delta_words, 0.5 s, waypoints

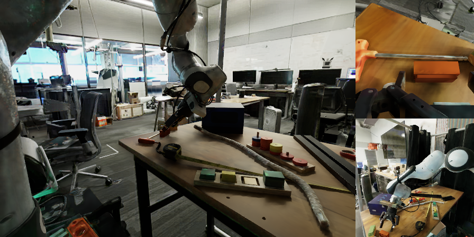R -52 222 821, -65 71 28, 40 0 92, 80. Camera 259, 0 21 98, 100 2 0

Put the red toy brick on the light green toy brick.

R left 9 down 21 away 5 tipaway 0 close 1
